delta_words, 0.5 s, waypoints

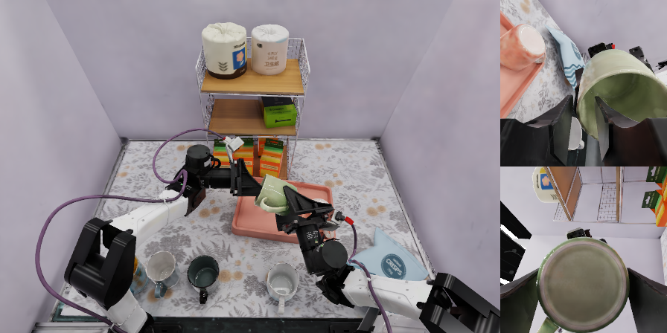R 88 593 385, -21 -22 95, -20 96 18, 87. L 33 611 417, 99 10 7, 12 -84 -53, 26. Camera 862, 0 77 64, 100 0 0

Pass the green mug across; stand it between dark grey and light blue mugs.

R tipaway 0 close 41 L right 1 away 5 tipaway 1 ccw 1 close 26
